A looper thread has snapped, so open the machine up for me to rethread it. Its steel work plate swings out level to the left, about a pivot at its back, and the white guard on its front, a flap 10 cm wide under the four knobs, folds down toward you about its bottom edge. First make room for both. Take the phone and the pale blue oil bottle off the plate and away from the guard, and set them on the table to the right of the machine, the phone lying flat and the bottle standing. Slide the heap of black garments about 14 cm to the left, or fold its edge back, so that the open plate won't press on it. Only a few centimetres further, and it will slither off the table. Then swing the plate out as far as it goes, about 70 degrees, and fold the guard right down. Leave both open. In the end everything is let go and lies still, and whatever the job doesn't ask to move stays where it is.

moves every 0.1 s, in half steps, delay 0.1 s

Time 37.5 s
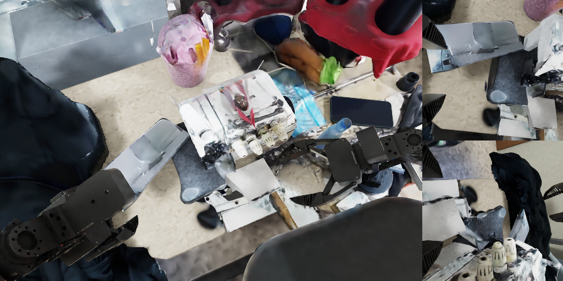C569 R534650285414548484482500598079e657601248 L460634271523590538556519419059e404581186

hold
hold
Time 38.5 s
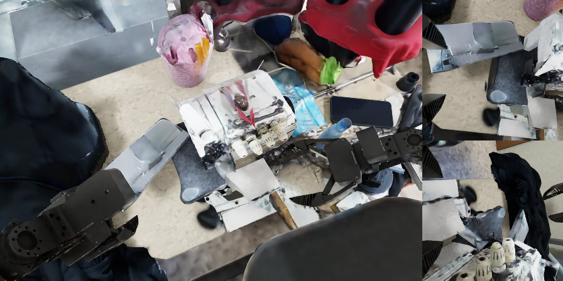C569 R534650285414548484482500598079e657600249 L460634271523590538556519419059e404581186

hold
hold
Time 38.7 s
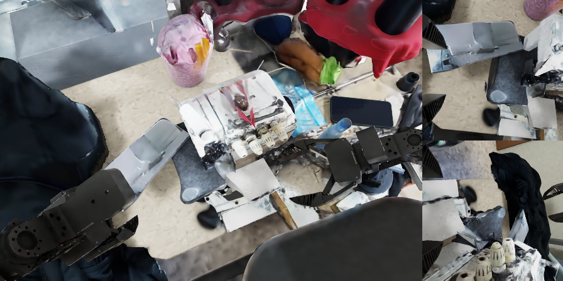C569 R534650285414548484482500598079e657600249 L460634271523590538556519419059e404581186

hold
hold
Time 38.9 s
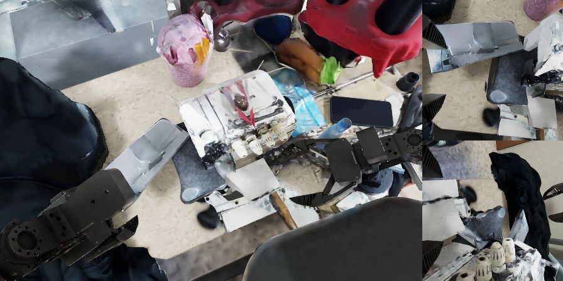C569 R534650285414548484482500598079e657600249 L460634271523590538556519419059e404581186

done
